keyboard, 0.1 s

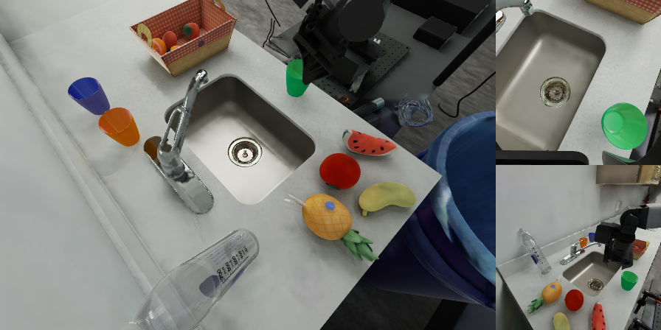R 144 362 418, -51 84 20, 38 0 93, 62. Camera 515, 0 89 45, 100 0 0

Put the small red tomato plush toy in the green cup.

> a12 r1 w9 e1 x1
